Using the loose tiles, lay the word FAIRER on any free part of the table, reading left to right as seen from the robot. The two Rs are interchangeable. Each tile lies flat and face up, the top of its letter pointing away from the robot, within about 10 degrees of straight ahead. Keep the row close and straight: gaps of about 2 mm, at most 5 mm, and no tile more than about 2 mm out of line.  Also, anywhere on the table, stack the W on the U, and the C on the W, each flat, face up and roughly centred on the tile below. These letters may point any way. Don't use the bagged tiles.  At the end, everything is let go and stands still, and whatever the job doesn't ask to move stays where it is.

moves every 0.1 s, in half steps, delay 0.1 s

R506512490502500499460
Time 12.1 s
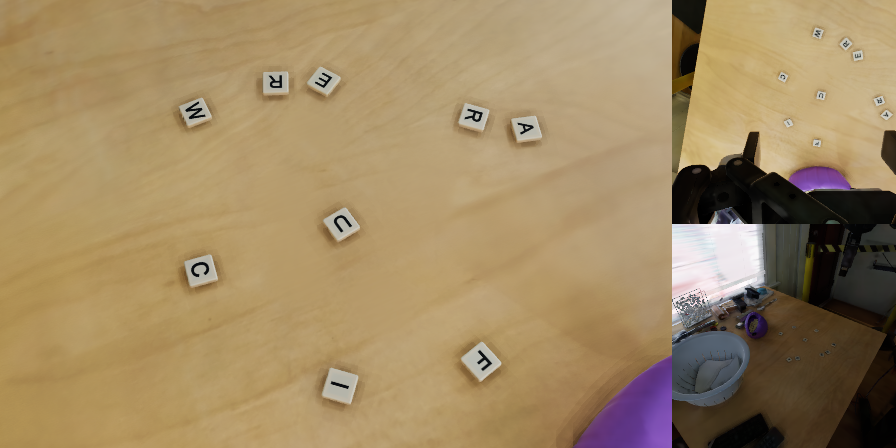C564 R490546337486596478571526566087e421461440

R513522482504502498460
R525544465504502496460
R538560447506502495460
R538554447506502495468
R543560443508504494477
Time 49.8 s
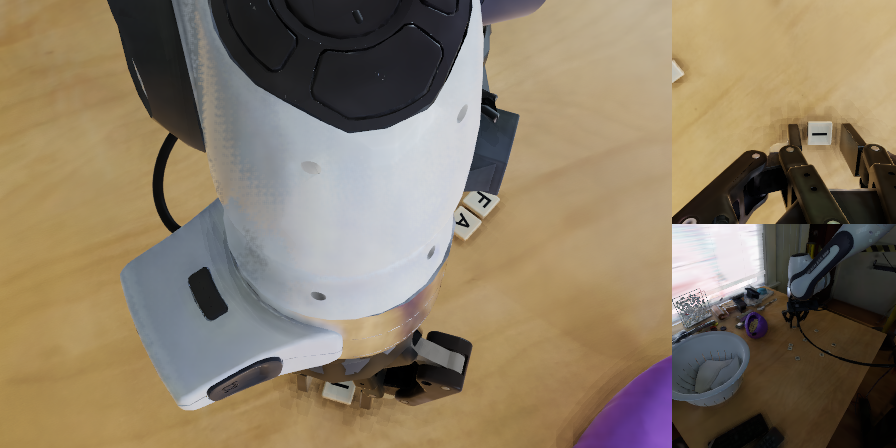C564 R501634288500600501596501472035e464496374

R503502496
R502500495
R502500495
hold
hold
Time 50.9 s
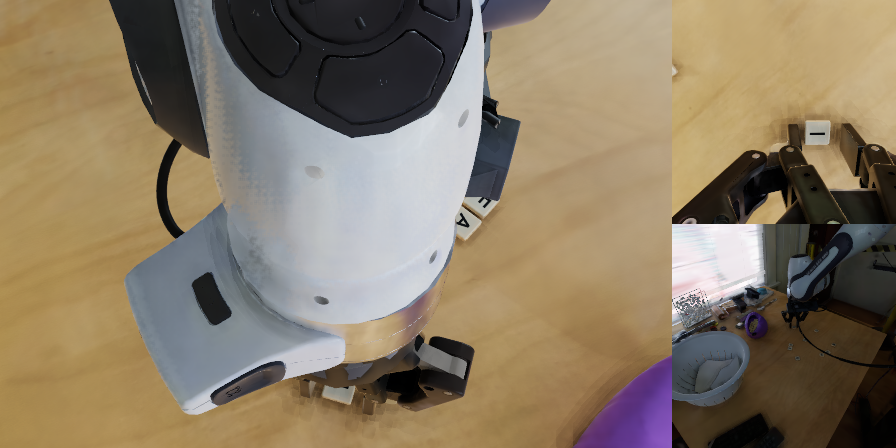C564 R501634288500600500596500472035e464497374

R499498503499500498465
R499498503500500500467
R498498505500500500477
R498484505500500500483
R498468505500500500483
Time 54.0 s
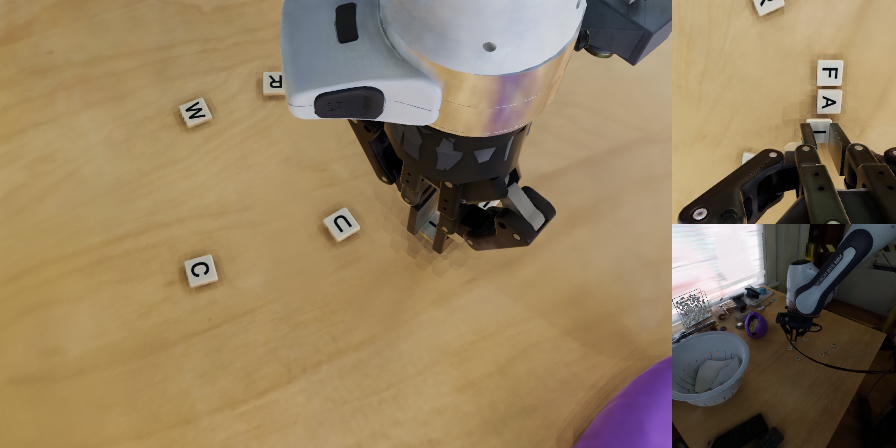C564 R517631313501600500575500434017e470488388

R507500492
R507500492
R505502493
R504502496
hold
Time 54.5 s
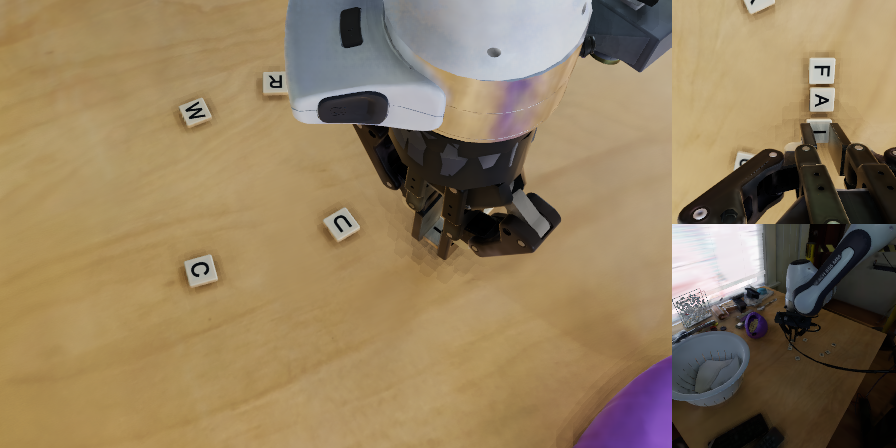C564 R518631312501600500574499433017e471488388

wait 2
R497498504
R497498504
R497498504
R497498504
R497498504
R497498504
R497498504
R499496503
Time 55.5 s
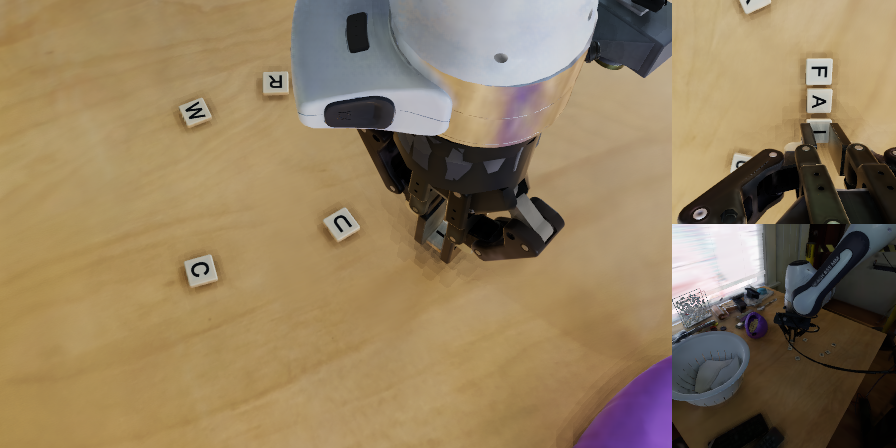C564 R518632312501600500574499433017e472489388

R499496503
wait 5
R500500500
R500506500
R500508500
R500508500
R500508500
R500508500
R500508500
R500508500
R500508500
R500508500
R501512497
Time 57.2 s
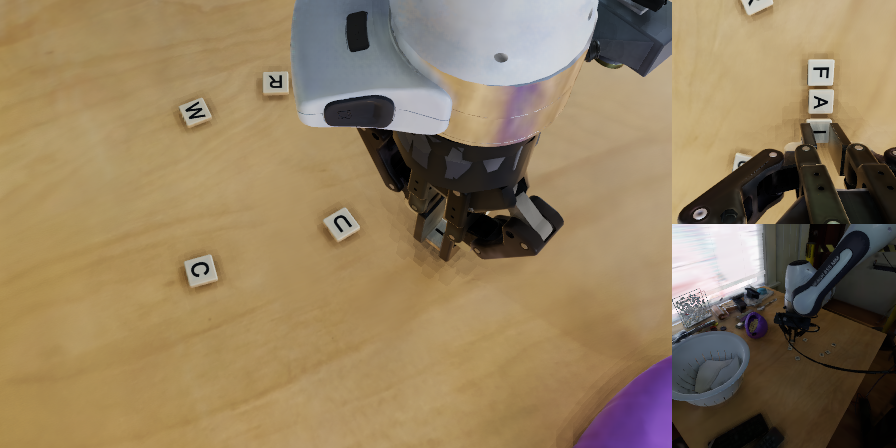C564 R517632312500600500574500433017e472489388

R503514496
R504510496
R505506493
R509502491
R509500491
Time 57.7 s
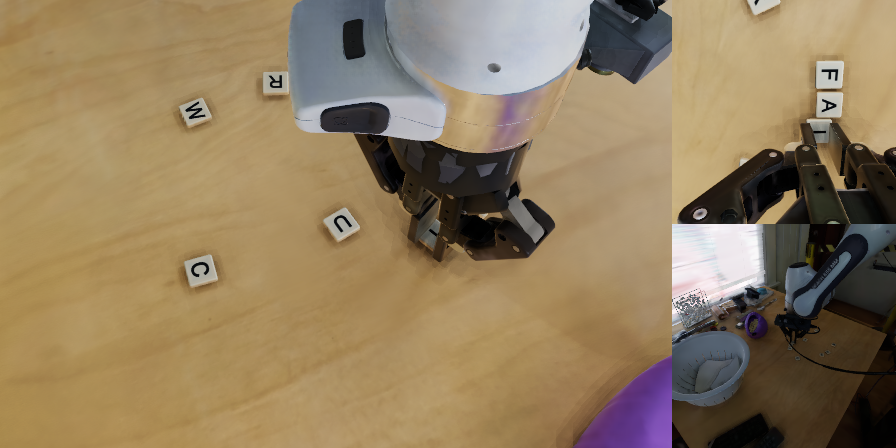C564 R517633313500600501574501433017e472490387

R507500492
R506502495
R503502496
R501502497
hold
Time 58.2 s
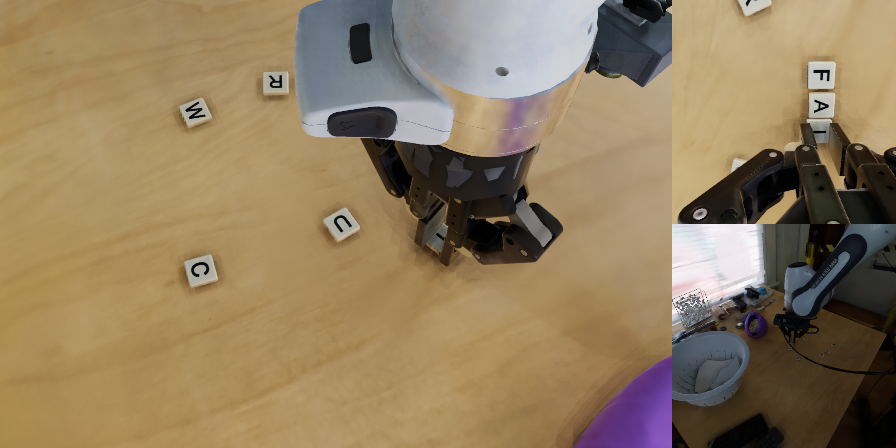C564 R518633312500600500574500433017e472490387

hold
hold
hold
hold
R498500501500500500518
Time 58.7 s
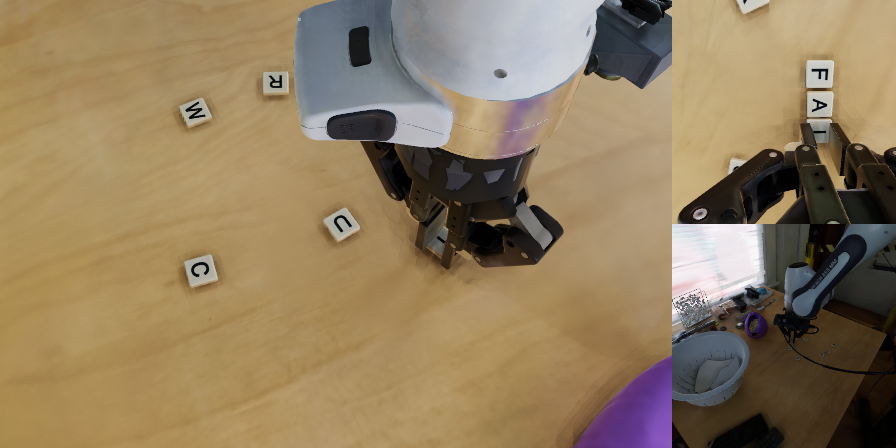C564 R518634312501600500574499433017e472490387

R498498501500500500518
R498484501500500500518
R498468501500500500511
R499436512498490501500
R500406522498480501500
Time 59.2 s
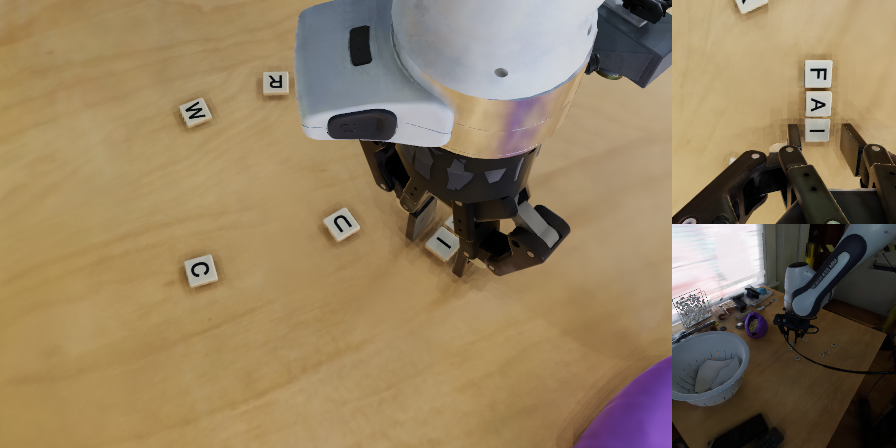C564 R519631311502600499576498435035e471488389

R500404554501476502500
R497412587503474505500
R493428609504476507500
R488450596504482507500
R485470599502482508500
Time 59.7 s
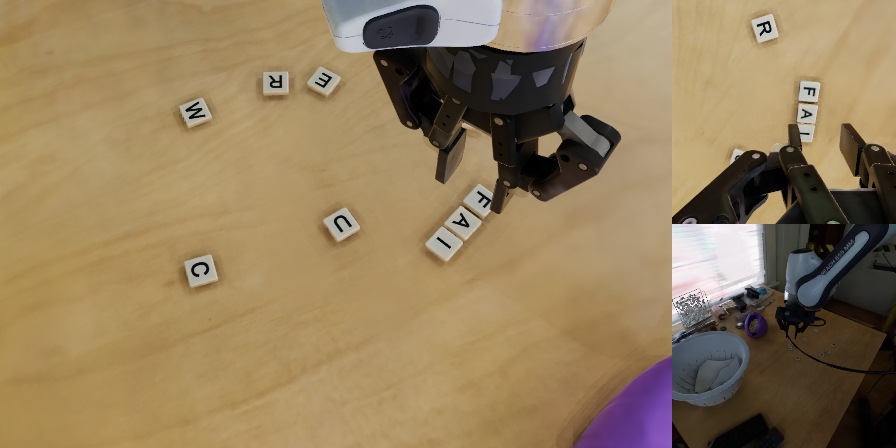C564 R523620320504600499583496444035e468481394

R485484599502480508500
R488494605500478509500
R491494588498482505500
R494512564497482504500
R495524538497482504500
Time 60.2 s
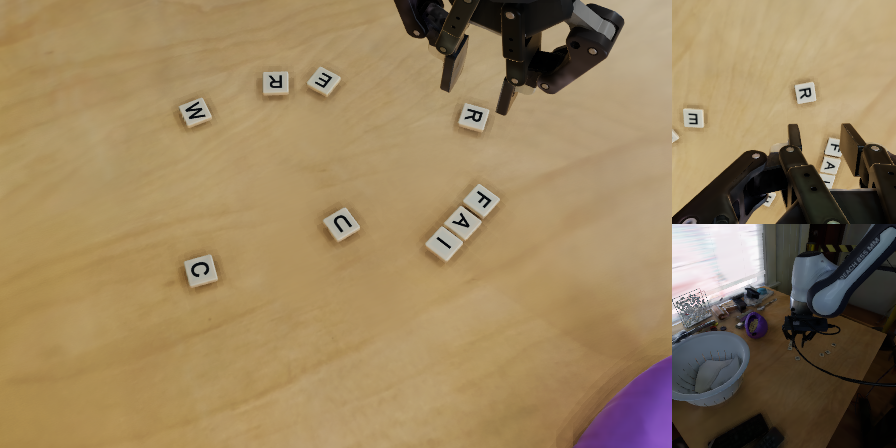C564 R524620335502600501588499453035e466477400

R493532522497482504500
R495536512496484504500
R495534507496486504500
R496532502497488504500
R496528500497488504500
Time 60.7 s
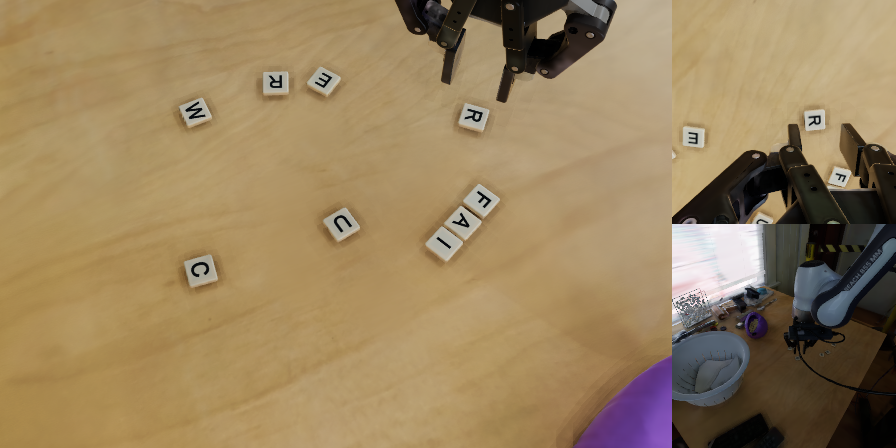C564 R525626338502600501592499461035e468478399

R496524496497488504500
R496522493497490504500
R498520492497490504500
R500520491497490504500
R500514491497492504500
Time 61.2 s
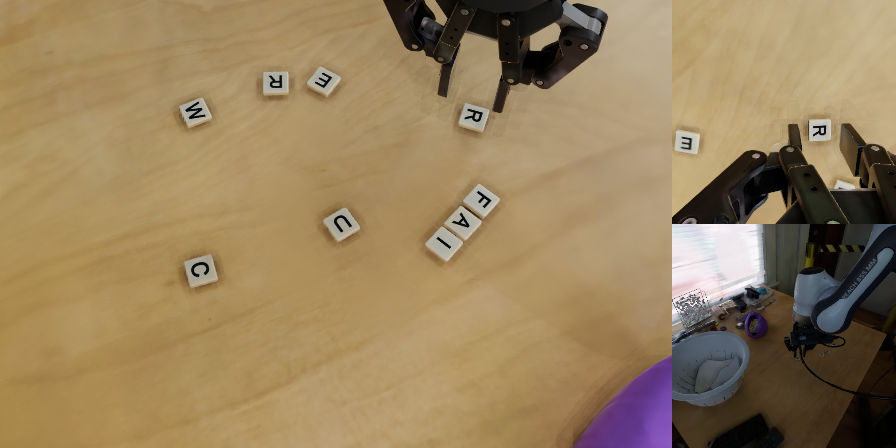C564 R525629339502600501594499465035e470480398

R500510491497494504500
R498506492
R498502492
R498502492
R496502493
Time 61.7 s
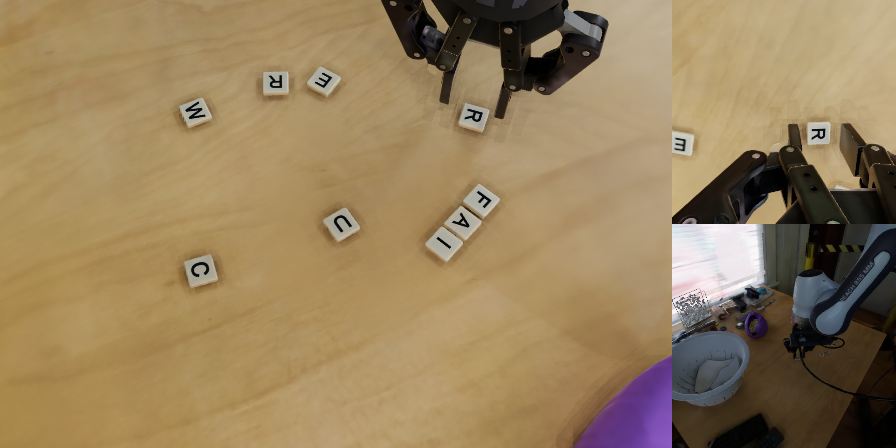C564 R525630338501600500594499467035e470481397

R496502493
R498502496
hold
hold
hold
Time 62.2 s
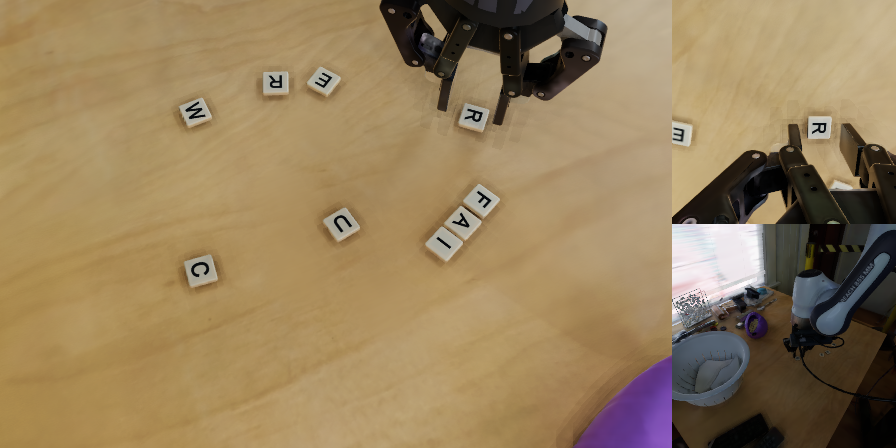C564 R525631337500600499595499469035e470481397

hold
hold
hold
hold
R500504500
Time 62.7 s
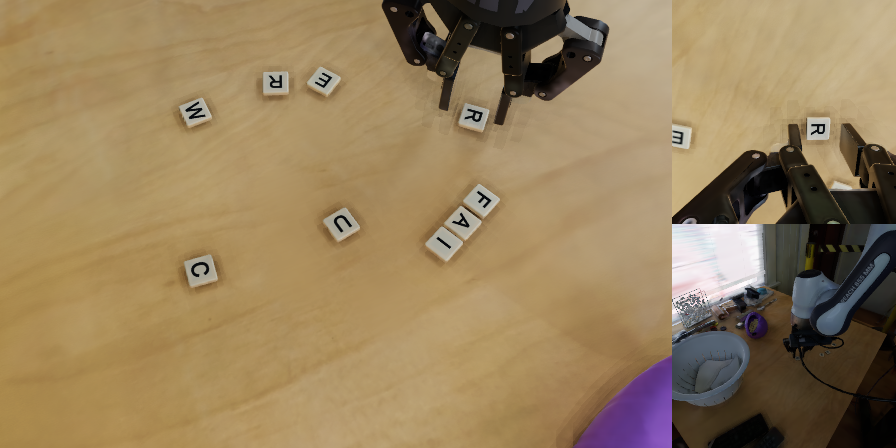C564 R525631337500600499595500467035e471482397

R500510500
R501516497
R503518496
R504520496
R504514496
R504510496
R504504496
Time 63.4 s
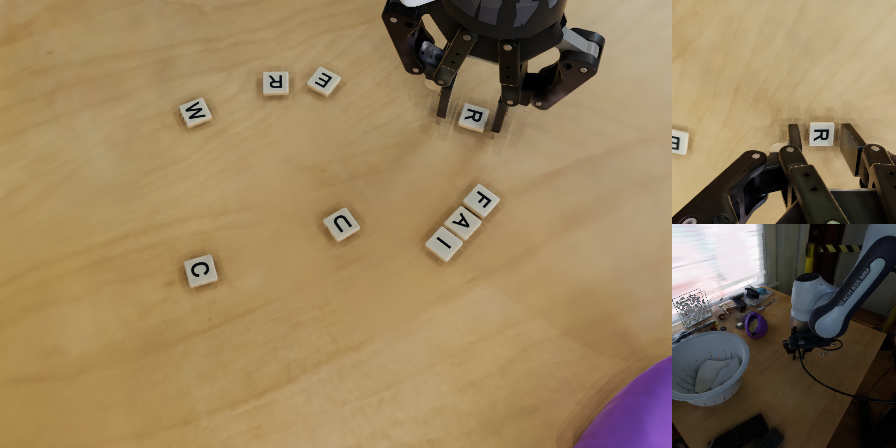C564 R525634337499600500595501468035e472483396

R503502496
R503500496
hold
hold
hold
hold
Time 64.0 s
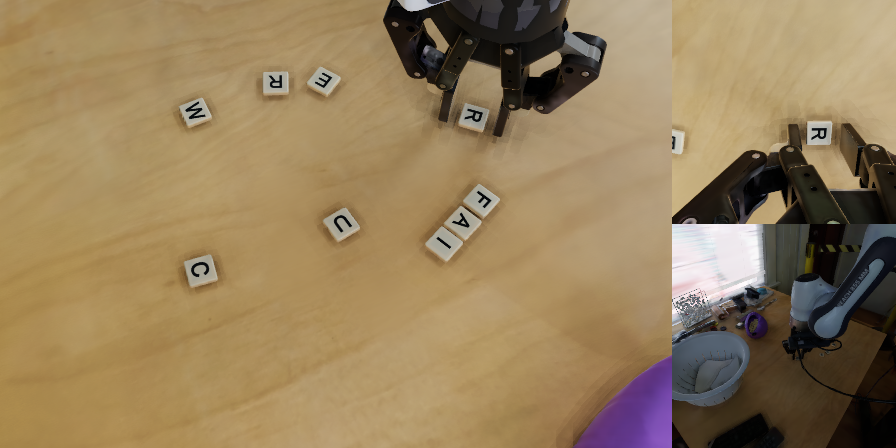C564 R525634337500600499595500467035e472483395

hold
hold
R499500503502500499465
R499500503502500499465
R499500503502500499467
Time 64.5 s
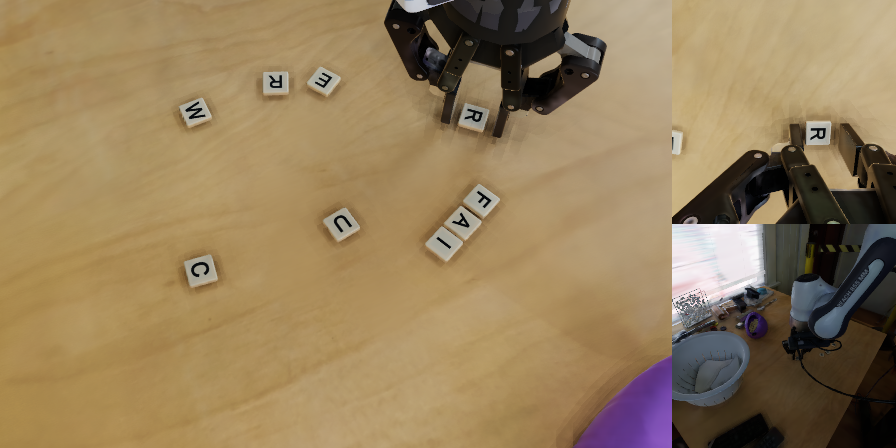C564 R525634337500600499595500467020e472483395

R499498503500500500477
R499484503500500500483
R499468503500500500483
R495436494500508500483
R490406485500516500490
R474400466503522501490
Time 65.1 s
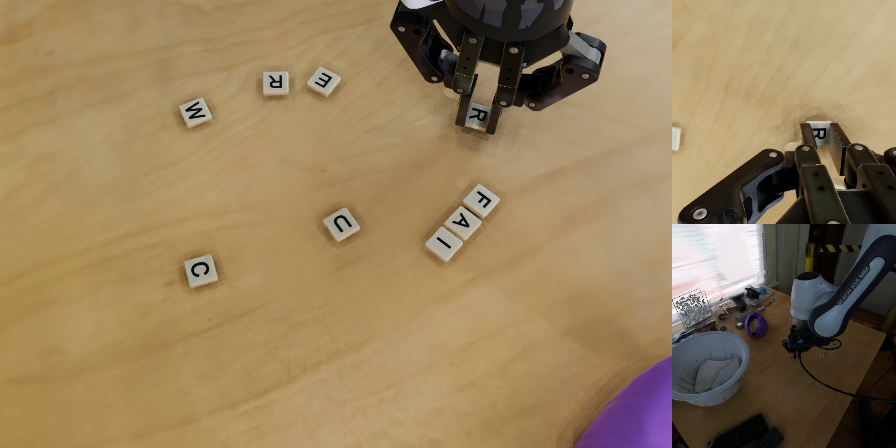C564 R526628334502600498593498464017e470481396

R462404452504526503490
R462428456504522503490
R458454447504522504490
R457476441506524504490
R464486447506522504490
